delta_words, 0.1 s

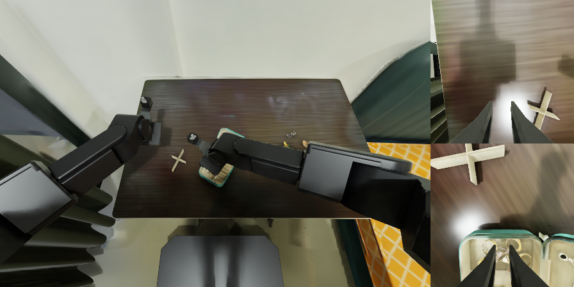R -17 604 268, -26 95 16, 52 0 85, 16. L -208 549 337, 2 93 37, 100 0 -8, 21. Base. Camera 637, 0 87 50, 100 0 0

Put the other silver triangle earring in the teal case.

R down 1 away 1 tipaway 0 open 13 L open 1 B500500500
